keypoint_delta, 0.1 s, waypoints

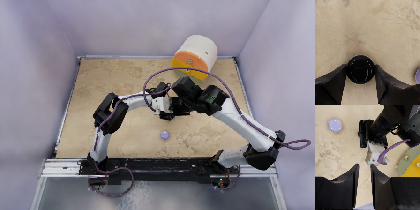R 85 680 358, -46 84 28, -10 -36 93, 20. L 84 928 449, 68 73 -12, -16 -1 -99, 49. Camera 951, 1 87 49, 100 -1 0

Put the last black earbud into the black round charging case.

R501500499499498505500501497 L504503498508496537496495451
